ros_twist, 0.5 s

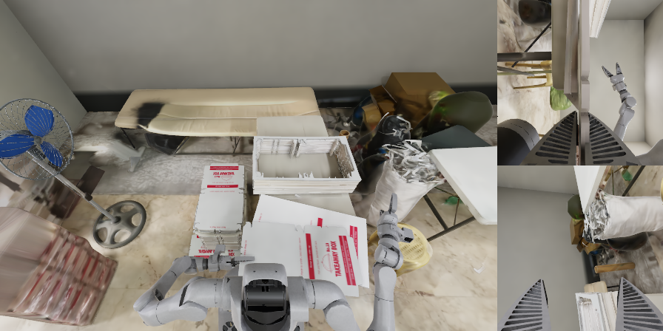R 432 -652 263, 86 -44 -26, -23 12 -97, 115. L 221 49 18, 10 -100 0, 0 0 100, 9. Camera -115 25 1262, 63 3 -78, 2 -100 -3

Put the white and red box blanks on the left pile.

right_twist: {linear: {x: 0.000, y: 0.000, z: 0.000}, angular: {x: 0.00, y: 0.00, z: 0.00}}
right_gripper: {position: 0.117}
left_twist: {linear: {x: -0.001, y: 0.000, z: 0.001}, angular: {x: 0.01, y: 0.00, z: 0.00}}
left_gripper: {position: 0.000}
